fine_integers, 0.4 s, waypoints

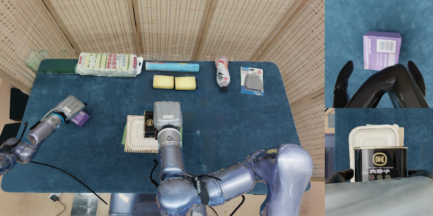R 397 -1 284, -5 37 -93, 100 2 -4, 92, tips -12 79 135, -18 156 142, -26 78 90, -36 77 70, -51 84 60. L 494 396 69, -12 7 -99, 87 -48 -13, 89, tips 27 72 133, 40 149 140, 37 73 85, 46 78 65, 62 74 56. Camera 230 -13 859, 36 0 -93, 3 -100 1
39731,-104,28415,-19793,-20104,-3383,9169,-1212,7889,13514,-1805,15627,14202,-2574,7804,8957,-3603,7697,6978,-5127,8355,6049,49381,39641,6875,-26047,-15326,1003,8944,2685,7194,13310,3966,14884,13976,3657,7329,8524,4591,7782,6458,6207,7436,5569

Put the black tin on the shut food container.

38385,2301,27635,-20334,-19779,-3516,4634,-1210,7919,13495,-1813,15587,14211,-2574,7804,8956,-3601,7698,6974,-5129,8353,6054,49367,39677,6864,-26038,-15314,1012,9600,2676,7247,13281,3976,14831,13985,3657,7329,8524,4591,7782,6458,6207,7436,5569
